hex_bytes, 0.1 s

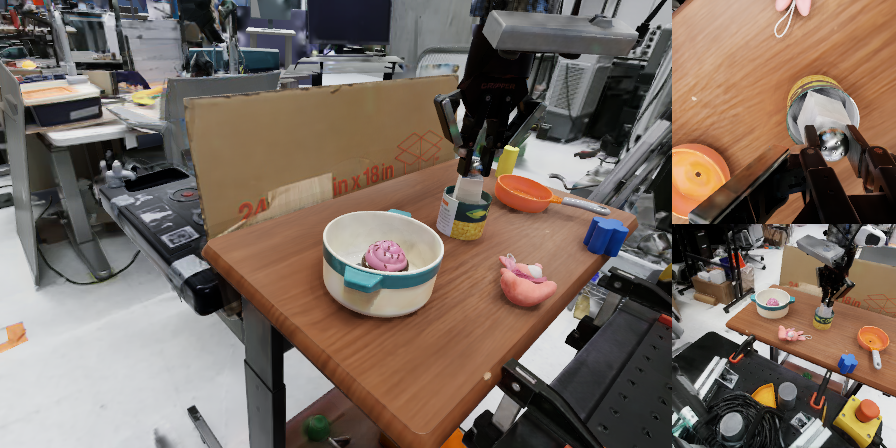R 194 166 486, 1 100 0, -99 1 -13, 25. Camera 264, 3 48 88, 100 -6 0

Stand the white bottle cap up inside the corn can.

80680081C800800800FFF
